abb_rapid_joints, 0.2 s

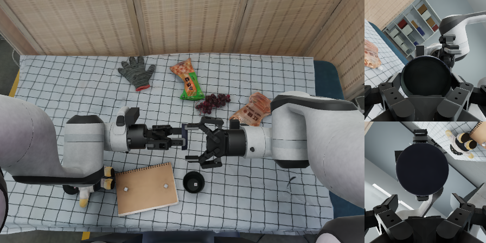R joints 32 5 -37 -154 84 85 -63, 346 -25 247, -4 100 -2, -77 -4 -64, 85. L joints 17 13 -18 -151 -92 95 68, 378 -10 213, 5 -100 0, -64 -3 77, 80. Camera 154 -18 874, 38 1 -93, 4 -100 0
T_ROB_R: MoveAbsJ [31.7,5.1,-36.7,-153.8,84.0,85.1,-62.7], vmax, fine, tool0;
T_ROB_R: g_MoveTo 84.8;
T_ROB_L: MoveAbsJ [17.3,12.7,-18.5,-150.6,-91.9,94.9,67.7], vmax, fine, tool0;
T_ROB_L: g_MoveTo 79.7;

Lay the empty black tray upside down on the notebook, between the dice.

T_ROB_R: MoveAbsJ [32.2,6.3,-36.4,-153.2,85.1,83.9,-63.4], vmax, fine, tool0;
T_ROB_R: g_MoveTo 84.9;
T_ROB_L: MoveAbsJ [17.4,13.5,-18.4,-150.2,-92.1,94.9,68.2], vmax, fine, tool0;
T_ROB_L: g_MoveTo 39.8;
